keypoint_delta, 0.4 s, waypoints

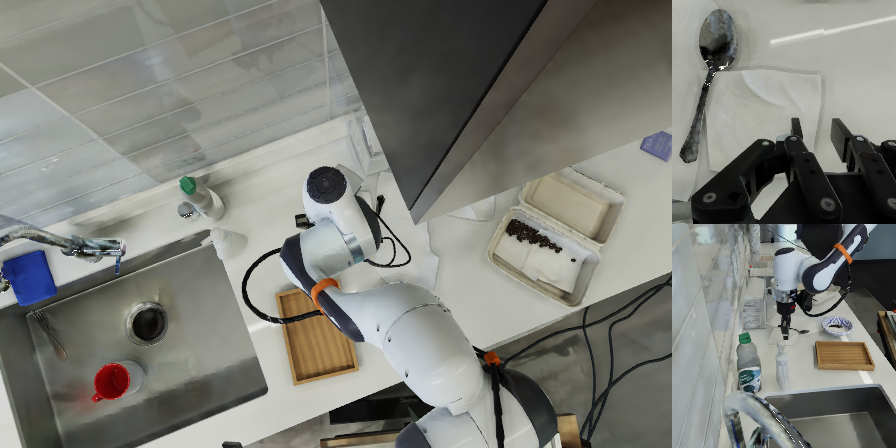R -25 1234 213, -1 100 -2, -99 -1 -15, 32. Camera 1285, 0 99 17, 100 0 0

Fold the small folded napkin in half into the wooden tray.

R491509511497500503506502506
